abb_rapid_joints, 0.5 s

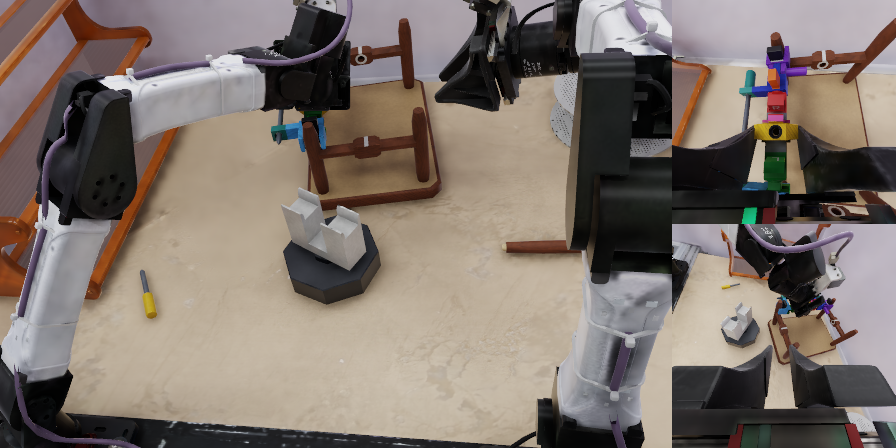R joints -4 95 80 -38 -76 -67, 383 -169 254, 20 96 -20, 96 -15 24, 26. L joints -36 134 113 -17 -43 -17, 546 47 129, 85 22 -47, 16 -97 -16, 60. Camera -250 -196 701, 65 21 -73, 14 -98 -16
T_ROB_R: MoveAbsJ [-3.9,95.3,79.9,-37.6,-76.0,-66.9], vmax, fine, tool0;
T_ROB_R: g_MoveTo 25.9;
T_ROB_L: MoveAbsJ [-35.7,133.6,113.3,-17.5,-42.9,-17.0], vmax, fine, tool0;
T_ROB_L: g_MoveTo 59.9;

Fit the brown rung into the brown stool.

T_ROB_R: g_MoveTo 26.0;
T_ROB_L: MoveAbsJ [-35.3,133.4,112.4,-15.9,-42.9,-16.3], vmax, fine, tool0;
T_ROB_L: g_MoveTo 77.1;
